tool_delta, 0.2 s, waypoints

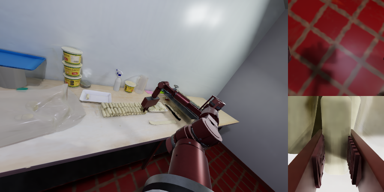R 192 516 755, -10 99 12, 76 0 65, 17. L -442 947 -296, -45 87 21, 44 1 90, 92. Base. Head -64 40. Camera 555, 16 44 88, 94 -33 0

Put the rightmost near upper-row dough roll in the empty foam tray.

R500501492500499500498 L500500500500500500499 B500500500
